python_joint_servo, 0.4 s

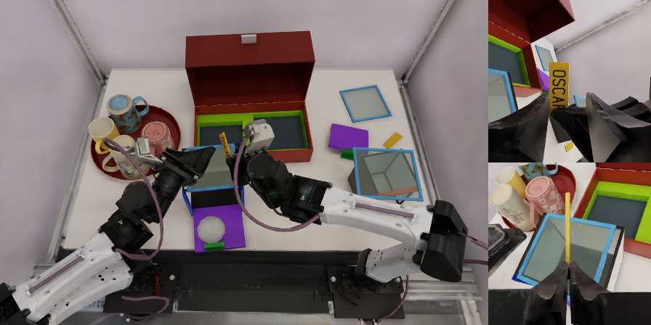R joints 67 78 61 -1 32 28, 238 55 261, 80 53 -28, 46 -84 -29, 4. L joints -46 36 26 17 -23 -57, 236 115 298, 91 -41 6, -25 -43 87, 40. Camera -174 9 981, 49 2 -87, 1 -100 -1
right.servo_j([1.165, 1.367, 1.067, -0.025, 0.555, 0.486])
right.gripper.move(0.004)
left.servo_j([-0.794, 0.622, 0.455, 0.292, -0.394, -0.993])
left.gripper.move(0.040)

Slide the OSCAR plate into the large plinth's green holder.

right.servo_j([1.170, 1.365, 1.067, -0.025, 0.555, 0.489])
right.gripper.move(0.000)
left.servo_j([-0.829, 0.559, 0.404, 0.258, -0.413, -0.981])
